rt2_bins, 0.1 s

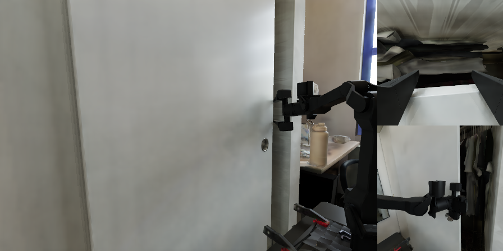R 401 -286 338, 93 -34 -11, -10 4 -99, 85. Camera -61 588 380, 79 -60 -11, -61 -80 -3

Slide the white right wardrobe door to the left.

0 128 133 128 128 128 129 3
